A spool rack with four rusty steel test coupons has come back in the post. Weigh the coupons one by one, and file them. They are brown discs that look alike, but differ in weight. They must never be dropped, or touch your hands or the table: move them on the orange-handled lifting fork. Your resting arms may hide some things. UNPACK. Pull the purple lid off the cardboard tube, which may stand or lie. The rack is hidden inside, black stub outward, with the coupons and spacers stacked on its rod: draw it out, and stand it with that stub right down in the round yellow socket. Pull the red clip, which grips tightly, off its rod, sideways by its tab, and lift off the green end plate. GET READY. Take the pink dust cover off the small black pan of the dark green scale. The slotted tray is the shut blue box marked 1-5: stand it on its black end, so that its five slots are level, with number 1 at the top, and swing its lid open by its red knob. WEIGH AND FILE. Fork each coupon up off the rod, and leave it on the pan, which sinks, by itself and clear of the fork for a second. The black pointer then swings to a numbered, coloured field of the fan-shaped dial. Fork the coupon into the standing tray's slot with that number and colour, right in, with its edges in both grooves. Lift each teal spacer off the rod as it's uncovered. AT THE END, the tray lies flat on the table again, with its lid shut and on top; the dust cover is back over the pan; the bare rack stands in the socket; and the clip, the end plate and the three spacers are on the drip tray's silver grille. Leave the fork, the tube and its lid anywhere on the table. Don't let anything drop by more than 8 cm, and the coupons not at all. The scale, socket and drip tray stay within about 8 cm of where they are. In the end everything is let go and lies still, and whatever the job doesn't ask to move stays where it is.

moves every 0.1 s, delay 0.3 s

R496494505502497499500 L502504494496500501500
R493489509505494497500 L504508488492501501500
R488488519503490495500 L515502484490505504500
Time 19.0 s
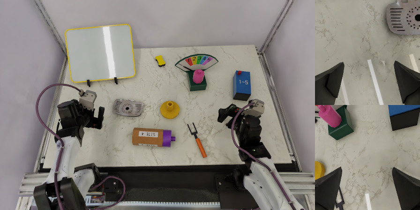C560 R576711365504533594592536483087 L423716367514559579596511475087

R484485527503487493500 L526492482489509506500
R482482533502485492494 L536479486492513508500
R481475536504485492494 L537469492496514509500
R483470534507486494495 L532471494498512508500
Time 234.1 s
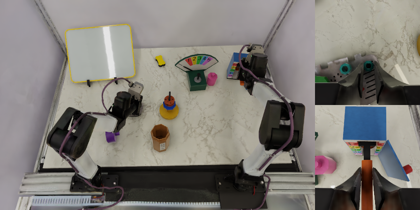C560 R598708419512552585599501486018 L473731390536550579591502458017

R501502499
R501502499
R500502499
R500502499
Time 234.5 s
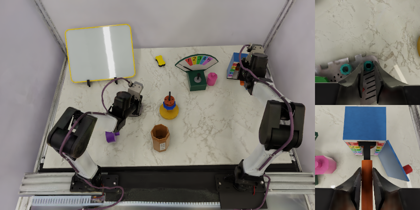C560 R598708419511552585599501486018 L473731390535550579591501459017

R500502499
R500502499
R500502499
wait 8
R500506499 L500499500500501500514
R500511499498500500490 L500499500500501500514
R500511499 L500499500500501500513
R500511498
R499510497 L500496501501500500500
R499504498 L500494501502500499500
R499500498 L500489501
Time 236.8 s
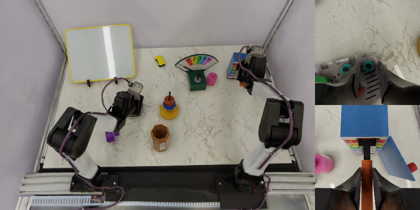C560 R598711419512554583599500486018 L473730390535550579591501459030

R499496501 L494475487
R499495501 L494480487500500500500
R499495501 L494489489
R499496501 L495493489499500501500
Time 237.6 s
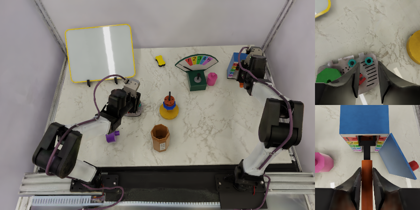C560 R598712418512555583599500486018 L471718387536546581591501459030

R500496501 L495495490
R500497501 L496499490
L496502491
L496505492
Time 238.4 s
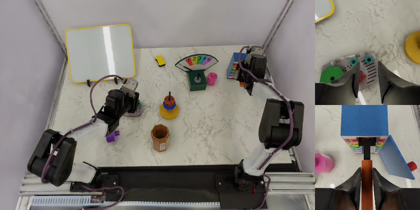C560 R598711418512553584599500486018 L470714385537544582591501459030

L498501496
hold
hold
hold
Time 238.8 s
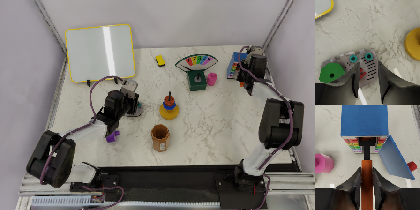C560 R598711418512553584599500486018 L470715384536545581591501459030

hold
hold
R500501500
R500500499
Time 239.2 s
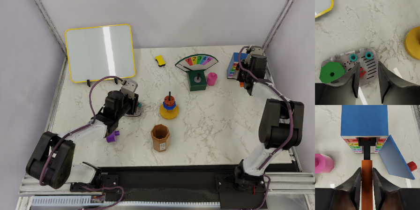C560 R598711418512553584599500486018 L469715383536546581591501459030

hold
R500500498
R500500498
R499501498
R500500497
R499500497
R499501497
R499501497
R499502496
R499502497
R499500498
R499500499
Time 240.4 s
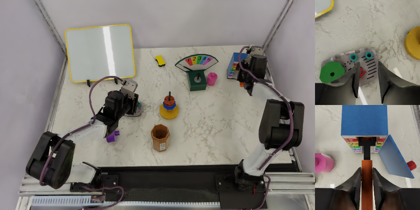C560 R598711418512553584599500486018 L469715383536546581591501459030

R499500499
R499500498
R499499496
R499499494
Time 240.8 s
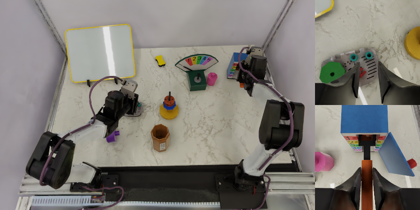C560 R598711417512554584599500486018 L469715383536546581591501459030

R497499483
R496499473499500500490
R495499465
R495498464
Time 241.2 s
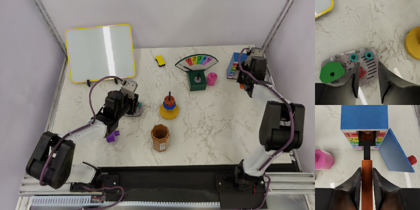C560 R598711415512554583599500486018 L469715383536546581591501459030

R490502462499498501490
R486506460498495501490
R476509463498491501490
R468509466498487501490
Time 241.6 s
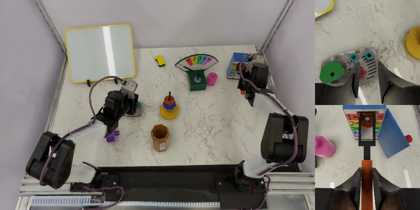C560 R596709405512553584599500486018 L469715383536546581591501459030

R463510470497485501490
R457511471496482500490
R455512471496482500490
R456513469495482500490
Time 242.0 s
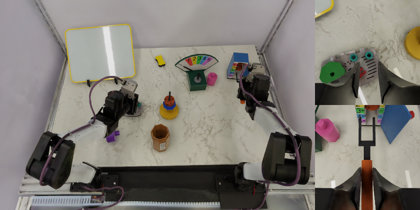C560 R591709392506551586600501492018 L469715383536546581591501459030

R457514468495482500490
R458514467495482500490
R459514468495483499490
R458515467495483499490
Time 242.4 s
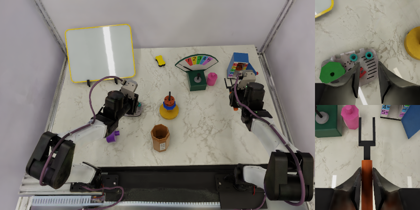C560 R579709384493550586600501508018 L469715383536546581591501459030

R458514467495483499490
R461515468495484499490
R461514468495484499490
R461514468495484498490
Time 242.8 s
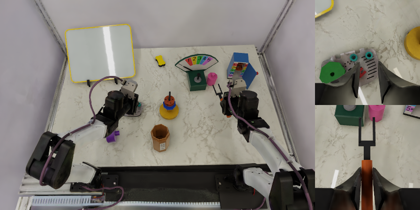C560 R566709375479549585597501523018 L469715383536546581591501459030

R463514469495485498490
R464513469495486498490
R465513470496487498490
R466513471496488498490
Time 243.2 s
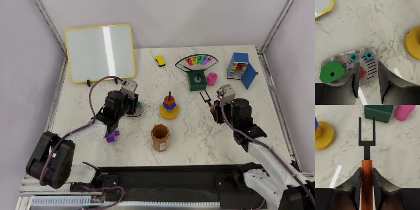C560 R554709366464547581591501541018 L469715383536546581591501459030

R467511476497489499490
R471509483497491499490
R474507489497492500490
R478505493498494500490
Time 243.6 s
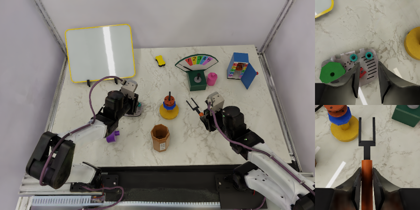C560 R543709359452546575584500554018 L469715384536545581591501459030

R480503496499495500490
R484502498500497500490
R488505502498498499490
R491507505497500498490
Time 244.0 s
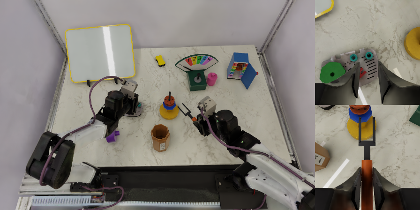C560 R536710354445546570579500562018 L469715384536545581591501459030

R492509507496500498490
R491507507496500498490
R491501507
R491497507
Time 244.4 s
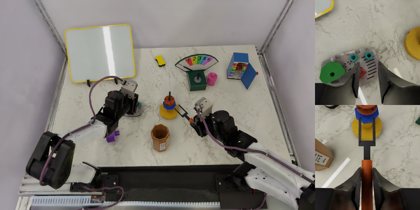C560 R533712354444548568577500564018 L469715384536545581591501459030

R491493507
R491491507
R491491507
R491492507
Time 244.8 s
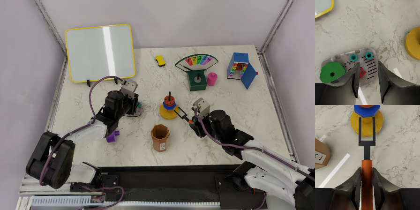C560 R533715354445551566577500564018 L469715384536545581591501459030

R491492507
R492493506
R495495503
R497498501
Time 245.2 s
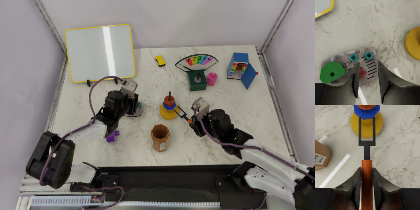C560 R532714356445551566577500564018 L469715384536545581591501459030

R497499501
R497499502
R498499502
R499499502
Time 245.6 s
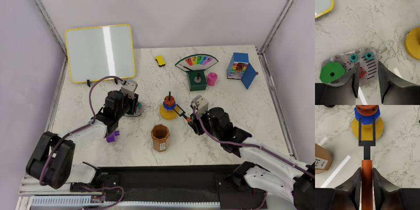C560 R531713356444550567577501564018 L469715384536545581591501459030

hold
hold
hold
hold
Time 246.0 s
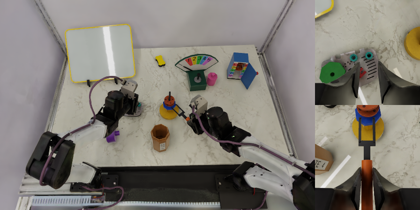C560 R530712357444550567577501564018 L469715384536545581591501459030

R499500502
R497500503
R497499503499500499490
R498499502
R499499501
R500502500
R501504499
R500503499
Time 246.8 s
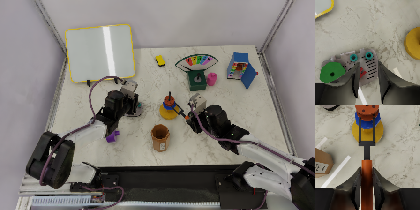C560 R529712358445550567577501564018 L469715384536545581591501459030

R500502499
hold
R500502499
R500502499
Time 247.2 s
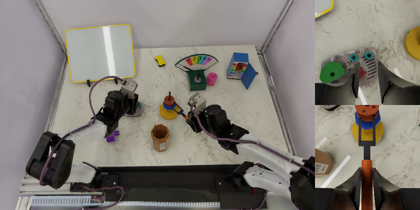C560 R529712358445550567577501564018 L469715384536545581591501459030

R500502500
hold
R500502500
R500501500
R499501501
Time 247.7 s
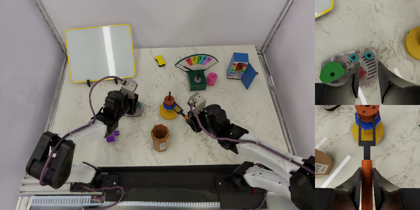C560 R529712359445550566577501564018 L469715384536546581591501459030

hold
hold
R499500501
R496498505499500499490
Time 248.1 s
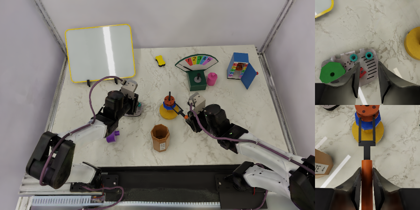C560 R529712359445551566577501564018 L469715384536546581591501459030

R493497510
R489497513498500499490
R490499513498500498490
R493500509
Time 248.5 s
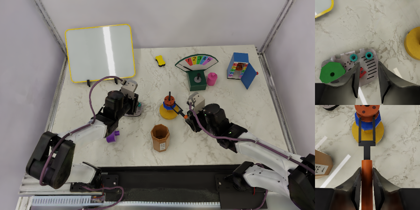C560 R527711360445551566577501564018 L469715384536546581591501459030

R494500508
R495501507498500499490
R495502507
R495501506
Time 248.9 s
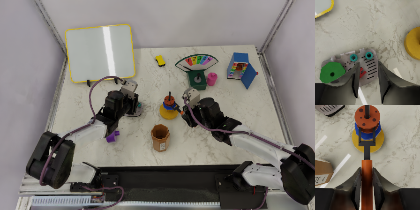C560 R525711364446553565577501564018 L469715384536546581591501459030

R496502505
R496502505498500499490
R495502506
R496501505
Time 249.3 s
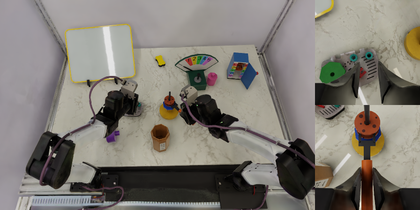C560 R523711366446554565577501564018 L469715384536546581591501459030

R499502502
R501503500
R501502499
R501502499
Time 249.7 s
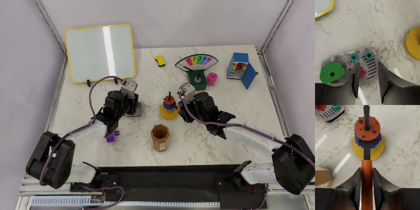C560 R521711368446554564577501564018 L469715384536546581591501459030

R501502499
R501502499
R501502499
R501502499
R501502499
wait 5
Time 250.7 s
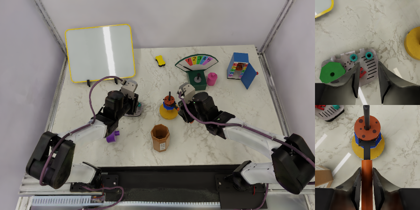C560 R521711368446555564577501564018 L469715384536546581591501459030

R501489500503500501490
R501479500505500504490
R501469500508500505490
R501460500510500507490
R500457500511500508490
R500456501511500509490
R499458501511500508490
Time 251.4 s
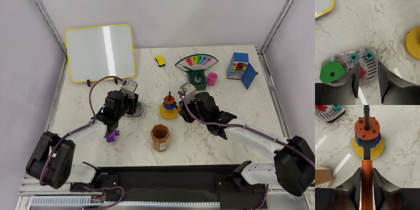C560 R522707367445552565577501564018 L469715384536546581591501459030

R499460501510500508490
R499471502507500506490
R498482503505500504490
R498489502503500502490
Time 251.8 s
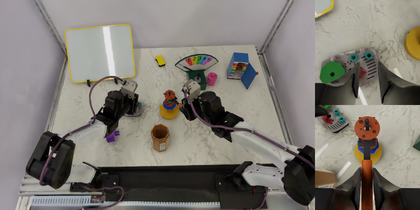C560 R522699367443545569577501564018 L469715384536546581591501459030

R499491502503500502490
R499490502503500502490
R498490502503500502490
R498490502503500502490
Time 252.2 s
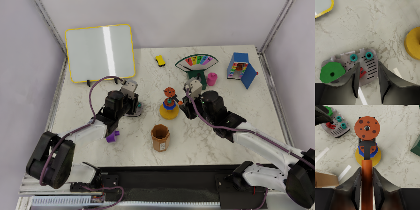C560 R522696367442542570577501564018 L469715384536546581591501459030

R498490503503500502490
R498490502503500502490
R499491502503500502490
R499493502503500502490
R499494501
R499494501
R500496501
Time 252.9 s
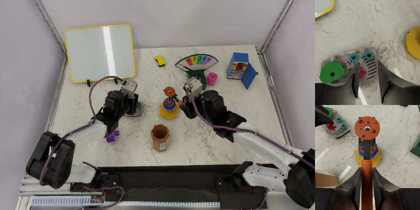C560 R521695368442541570577501564018 L469715384536546581591501459030

R500498500
hold
R501503499
R501504499
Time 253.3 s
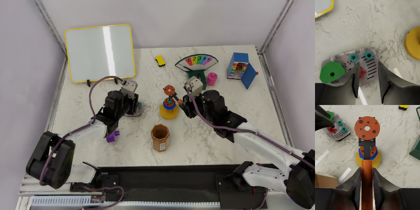C560 R521693368441538571577501564018 L469715384536546581591501459030

R501504499
R501504499
R501504499
R501504499
R501504499
R501504499
R501504499
R501504499
R501504499
R501503499
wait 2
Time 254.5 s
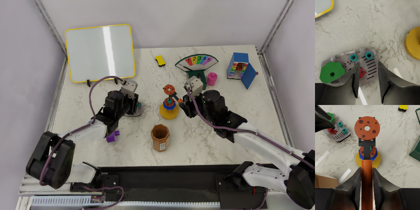C560 R521693368441538571577501564018 L469715384536546581591501459030

hold
R499498498500498500490
R498495496501497501490
R505490502502495502490
R513485508503494502490
R521489518503499502490
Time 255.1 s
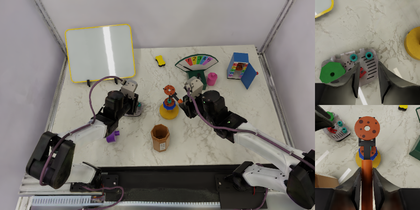C560 R521693368441538571577501564018 L469715384536546581591501459030

R527493527502504501490
R526495531502507501490
R516495524502505501490
R515500527501506500490
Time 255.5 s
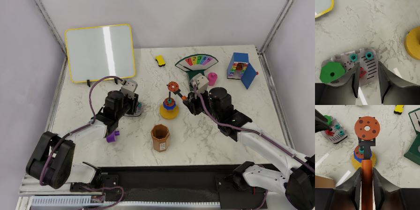C560 R526691371441536572578501563018 L469715384536546581591501459030

R515503530501508500490
R517503533501509500490
R522505538501512500490
R523503540501513500490
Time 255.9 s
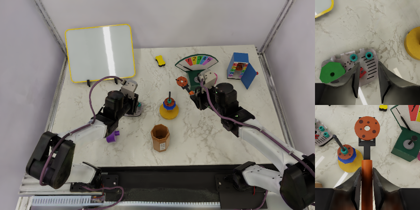C560 R534693378448537577583501556018 L469715384536546581591501459030

R521499538502512500490
R522499541502514500490
R523499541502514501490
R522499540502514501490
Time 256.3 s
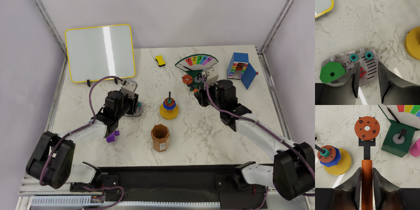C560 R540700385457541580588501547018 L469715384536546581591501459030

R520501535501512501490
R515500530501510502490
R511499526501507502490
R509497524501506502490
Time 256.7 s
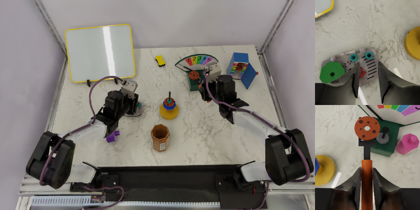C560 R547705394468545584594500535018 L469715384536546581591501459030

R508496522501505502490
R506493519502504502490
R504494516502503502490
R503496514502503502490
